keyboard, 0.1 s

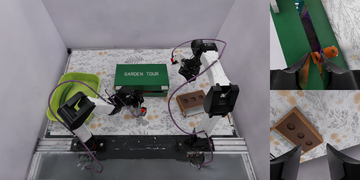R 296 781 554, -22 96 16, 37 -7 93, 48. L 21 886 503, 79 46 39, -33 87 -36, 23. Camera 972, -2 86 52, 100 3 0

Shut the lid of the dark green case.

L> f3 s1 i1 j1 x1
